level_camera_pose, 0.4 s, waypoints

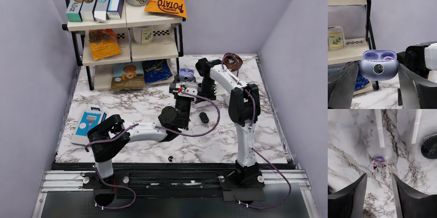R 192 913 598, 5 100 -2, -5 -2 -100, 42. L 94 632 512, 13 -37 92, 99 2 -14, 63. Camera 959, 1 86 50, 100 -1 0
R548728399505600498495498400042 L523658378513463592599502486063

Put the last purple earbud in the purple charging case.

R548728402503600499493499400042 L522660378514465593599504486022
